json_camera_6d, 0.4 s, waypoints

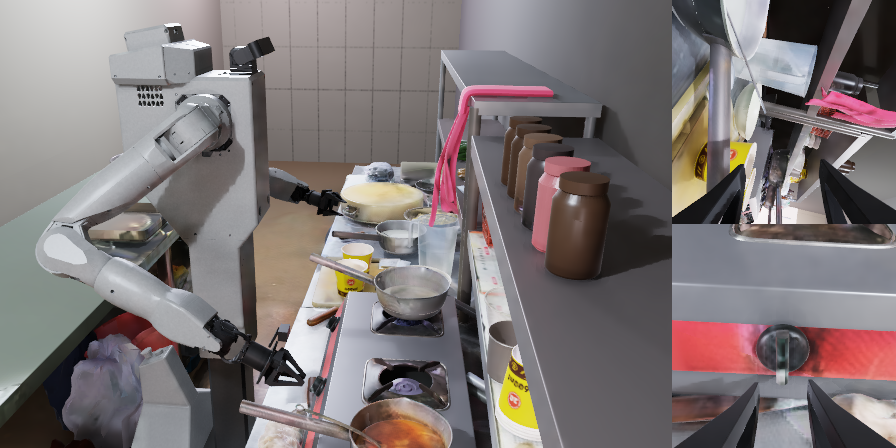R -86 367 1475, 88 47 7, -8 30 -95, 33. L 24 -62 2437, 82 30 -49, 21 -95 -24, 49. Camera 953, 0 -94 -34
{"right": {"position": [-0.086, 0.367, 1.475], "rotation": [0.465, -0.832, -0.304, -0.082, 0.301, -0.950], "gripper": 0.033}, "left": {"position": [0.024, -0.062, 2.437], "rotation": [0.540, -0.094, 0.837, 0.208, -0.948, -0.241], "gripper": 0.049}}

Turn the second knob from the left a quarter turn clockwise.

{"right": {"position": [-0.050, 0.373, 1.472], "rotation": [0.457, -0.838, -0.297, -0.077, 0.296, -0.952], "gripper": 0.031}, "left": {"position": [0.027, -0.061, 2.436], "rotation": [0.539, -0.097, 0.837, 0.204, -0.949, -0.241], "gripper": 0.050}}
